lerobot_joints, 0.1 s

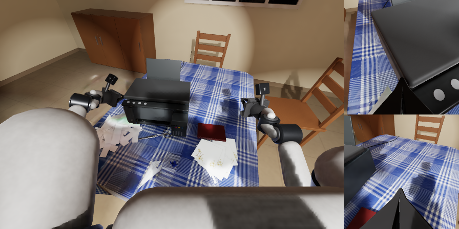R joints 20 22 18 -136 18 36 -16, 565 -270 224, 95 17 -25, 18 -98 1, 0. L joints -12 34 6 -90 11 28 -47, 655 317 171, 71 -46 -54, -56 -83 -2, 0. Torso joints 640. Base. Camera 65 58 633, 70 0 -71, 0 -100 0
{"right_j1.pos": 20.3, "right_j2.pos": 21.9, "right_j3.pos": 17.6, "right_j4.pos": -135.6, "right_j5.pos": 18.4, "right_j6.pos": 36.5, "right_j7.pos": -15.7, "right_grip.pos": 0, "left_j1.pos": -11.7, "left_j2.pos": 34.1, "left_j3.pos": 6.2, "left_j4.pos": -89.6, "left_j5.pos": 11.2, "left_j6.pos": 27.9, "left_j7.pos": -47.4, "left_grip.pos": 0, "t1.pos": 640.0, "forward.pos": 0.0, "left.pos": 0.0, "turn_left.pos": 0.0}

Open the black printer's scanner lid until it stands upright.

{"right_j1.pos": 20.3, "right_j2.pos": 21.9, "right_j3.pos": 17.6, "right_j4.pos": -135.6, "right_j5.pos": 18.4, "right_j6.pos": 36.5, "right_j7.pos": -15.7, "right_grip.pos": 0, "left_j1.pos": -12.0, "left_j2.pos": 34.8, "left_j3.pos": 6.6, "left_j4.pos": -91.4, "left_j5.pos": 12.2, "left_j6.pos": 30.2, "left_j7.pos": -47.4, "left_grip.pos": 0, "t1.pos": 640.0, "forward.pos": 0.0, "left.pos": 0.0, "turn_left.pos": 0.0}
